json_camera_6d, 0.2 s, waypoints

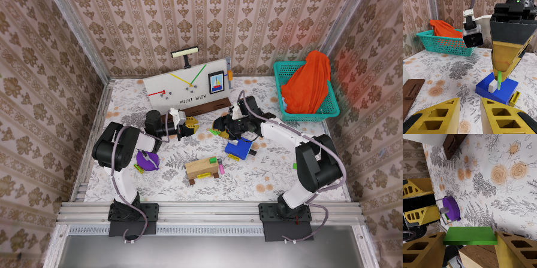R 67 -12 938, -75 18 63, 63 48 61, 45. L -23 -41 950, 97 -17 15, 22 82 -53, 18. Camera 949, -3 -49 -87
{"right": {"position": [0.067, -0.012, 0.938], "rotation": [0.192, -0.860, 0.473, 0.630, 0.477, 0.612], "gripper": 0.045}, "left": {"position": [-0.023, -0.041, 0.950], "rotation": [0.031, -0.548, -0.836, 0.223, 0.819, -0.529], "gripper": 0.018}}

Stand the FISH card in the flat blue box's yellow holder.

{"right": {"position": [0.088, 0.003, 0.934], "rotation": [0.259, -0.871, 0.416, 0.790, 0.439, 0.428], "gripper": 0.035}, "left": {"position": [-0.024, -0.041, 0.940], "rotation": [0.029, -0.537, -0.843, 0.201, 0.829, -0.521], "gripper": 0.018}}
